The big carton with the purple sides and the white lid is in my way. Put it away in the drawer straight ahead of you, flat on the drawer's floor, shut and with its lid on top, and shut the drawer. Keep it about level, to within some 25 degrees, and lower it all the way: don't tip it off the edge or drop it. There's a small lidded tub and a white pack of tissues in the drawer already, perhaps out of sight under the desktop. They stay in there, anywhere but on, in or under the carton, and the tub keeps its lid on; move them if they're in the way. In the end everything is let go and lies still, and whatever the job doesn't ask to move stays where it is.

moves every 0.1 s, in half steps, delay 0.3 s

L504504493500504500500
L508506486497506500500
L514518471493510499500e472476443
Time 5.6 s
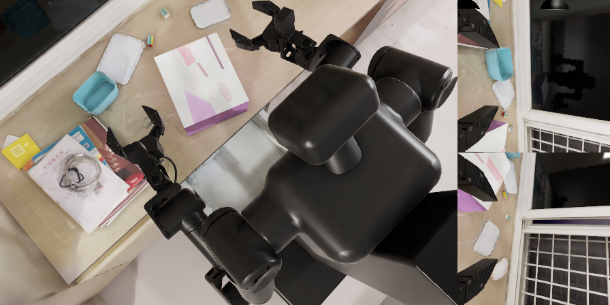C579 R506734400424528558560497580108e619724303 L424736323447526580583497556108e514728205

L523518464493516499500e466466426
L526528447492520500494
L533530443490524499494
L530536437489524497493
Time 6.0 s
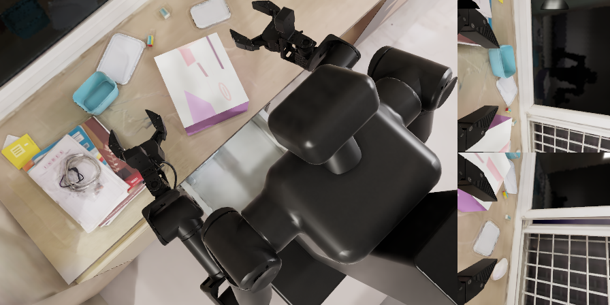C579 R506734400424528558560497580108e619724303 L427737320453528583587497550108e511725198

L531532439490524499495
L530534437490524499494
L531534439490524499500
L530534437489522500494
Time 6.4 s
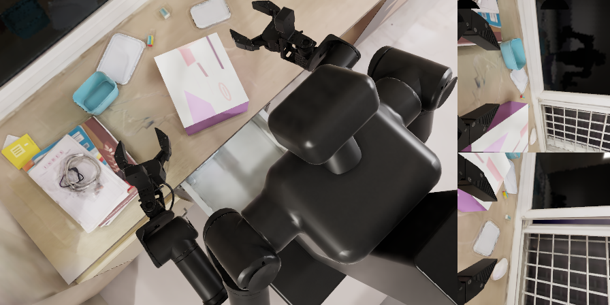C579 R506734400424528558560497580108e619724303 L434742309469533589594499533102e508717185

L531532439489524497500
L534530441490524499494
L534530444490522502500
L543530447489520500495
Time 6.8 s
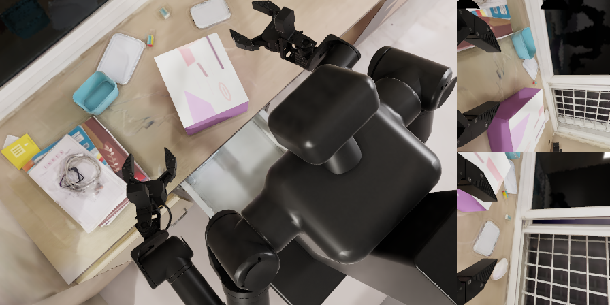C579 R506734400424528558560497580108e619724303 L442748297486539591599500515096e507709176

L547524451490520502500
L553522454492520503495
L554522452490518502500
L556520454490518502495
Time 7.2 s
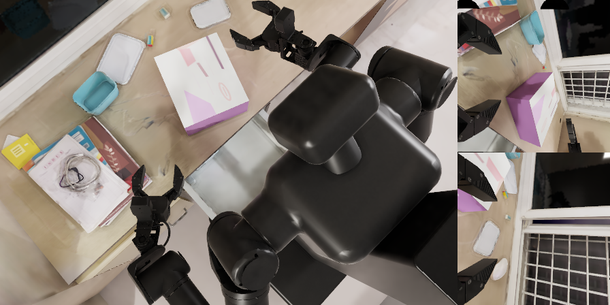C579 R506734400424528558560497580108e619724303 L451753287501545589600501498090e506702171

L556518457492518503500
L557518458493518502495
L556518457493518502500
L554520455492518503494
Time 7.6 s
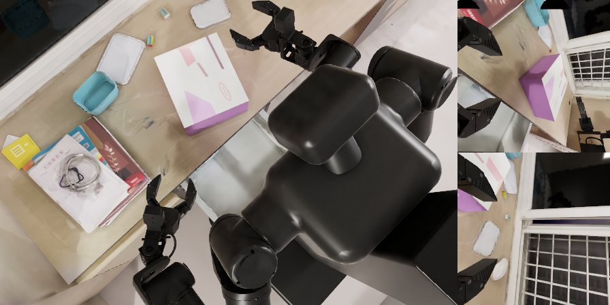C579 R506734400424528558560497580108e619724303 L462757278513550585599502484086e508696166

L557520455492520503500
L557518455492520503494
L554518455492518503500
L556518457490518502495
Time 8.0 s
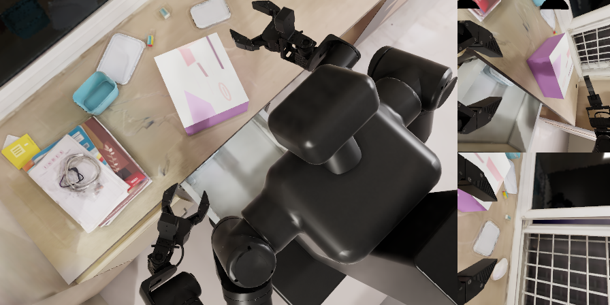C579 R506734400424528558560497580108e619724303 L474760269523555580595504470080e511690163

L557518455490518502500
L557516458493520502495
L559516456493520502500
L557518455492520503495
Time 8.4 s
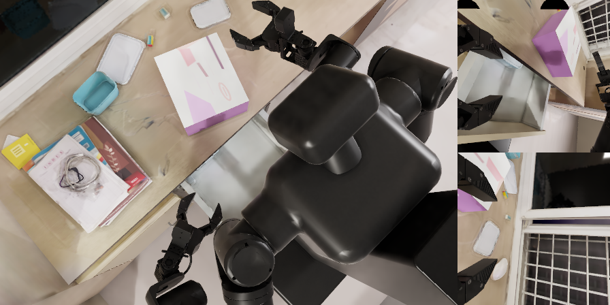C579 R506734400424528558560497580108e619724303 L486764260533560573590503457075e512684161

L559518456492518503500
L560516458493518502495
L560514458492518500500
L556518459492518500495
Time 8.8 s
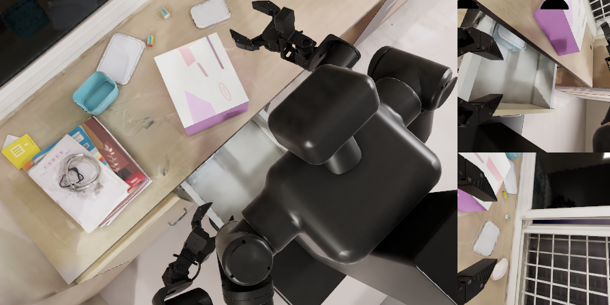C579 R506734400424528558560497580108e619724303 L497768252541565564583503444070e513680160

L557518464493518502500
L549528475496514501494
L542536485497510500495
L531548499497506500493
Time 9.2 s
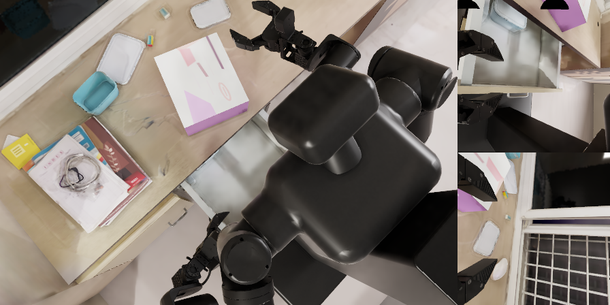C579 R506734400424528558560497580108e619724303 L509771243548569554574501433065e513676159

L523554511499502499495
L517548511500502500486
L517540505500500500488
L521524493501500499479
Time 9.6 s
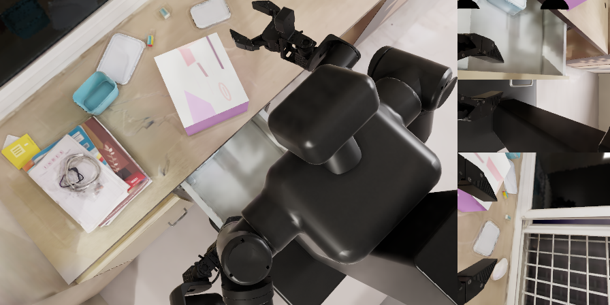C579 R506734400424528558560497580108e619724303 L517780241551571549570500428059e513679159

L525512480500500500484
L531504468499500499484
L540502458497502497490
L537502458497502497493
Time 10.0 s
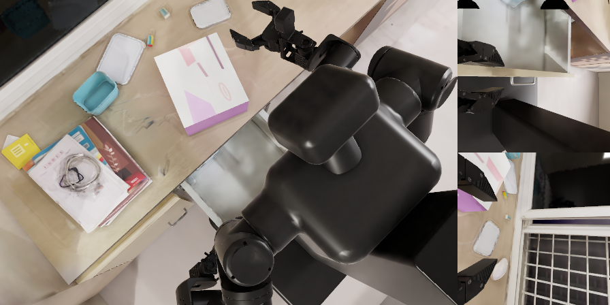C579 R506734400424528558560497580108e619724303 L520786241550571550570501428041e513683161

L531502468
L522502477
L517502480
L517502480
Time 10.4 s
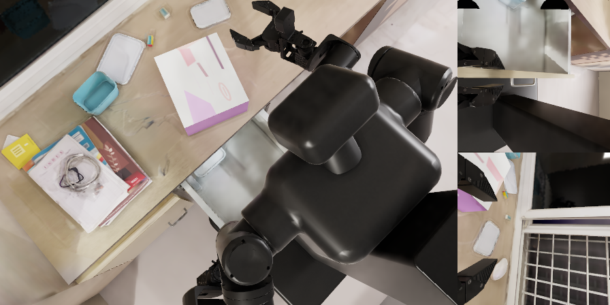C579 R506734400424528558560497580108e619724303 L525786236551570549569500428030e515680160

L517502480
L512502484
L511502486
L512502484
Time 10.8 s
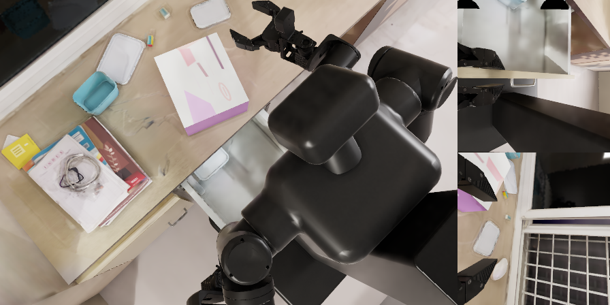C579 R506734400424528558560497580108e619724303 L528787233551570550570501428029e516678159

L514502483
L511502486
L508502489
L508502489
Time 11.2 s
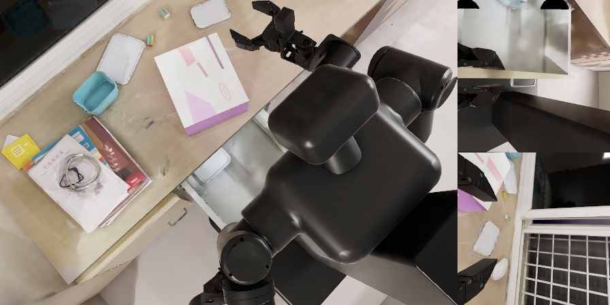C579 R506734400424528558560497580108e619724303 L530787231550570550570501428029e517677159

L508502489
L508502489
L508502489
L508502489
L508502489
L508490491496500499500
L508476494
L504460504496494501500
L499452513494490503500
L489454528494482503500
